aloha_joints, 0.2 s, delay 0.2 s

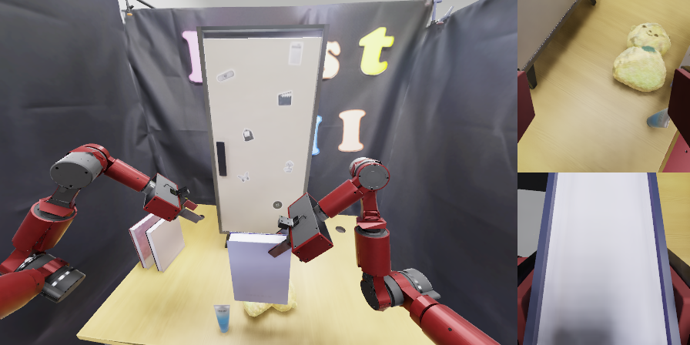R joints 161 -96 -99 -93 65 126 -19, 429 -43 387, 6 67 -74, 100 -9 0, 34. L joints -145 -71 125 -119 -65 98 -8, 546 209 406, 28 -60 -75, -90 -44 2, 64. Torso joints 565. Base. Camera 82 2 755, 91 0 -41, 0 -100 1
[-2.534, -1.243, 2.185, -2.070, -1.140, 1.704, -0.144, 0.70, 2.802, -1.677, -1.728, -1.615, 1.128, 2.203, -0.326, 0.37, 0.565, 0.000, 0.000, 0.000]

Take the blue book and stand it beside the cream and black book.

[-2.597, -1.278, 2.212, -2.080, -1.236, 1.728, -0.110, 0.70, 2.802, -1.677, -1.728, -1.615, 1.128, 2.203, -0.326, 0.00, 0.565, 0.000, 0.000, 0.000]
